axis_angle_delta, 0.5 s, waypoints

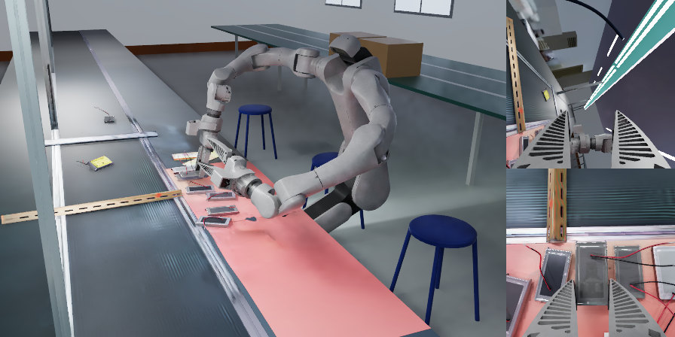R 476 -308 57, 27 1 -96, 0 -100 -1, 58. L 556 119 282, 34 -91 23, -29 13 95, 77. Camera 965 1688 815, -32 -88 -34, -94 34 0

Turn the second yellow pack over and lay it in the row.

right position: -0.2 -0.2 -3.1; rotation: -0.63 0.76 0.16 0.3; gripper: 4.2
left position: 0.0 0.0 -0.1; rotation: 0.74 0.43 -0.52 0.1; gripper: 7.8
